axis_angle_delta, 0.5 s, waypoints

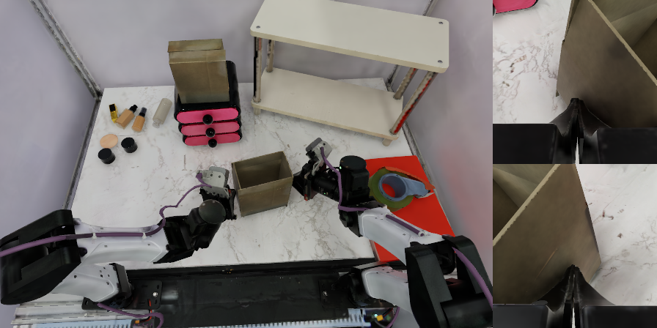R 286 -141 113, 59 75 -30, 73 -65 -21, 0. L 248 19 114, 89 -34 -30, -30 -94 18, 0. Camera -101 -35 858, 51 2 -86, 0 -100 -2

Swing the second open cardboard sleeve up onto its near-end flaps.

right position: 0.8 -2.9 -0.3; rotation: -0.25 0.97 -0.06 7.7
left position: -0.8 2.4 -0.5; rotation: -0.34 0.93 -0.15 8.4
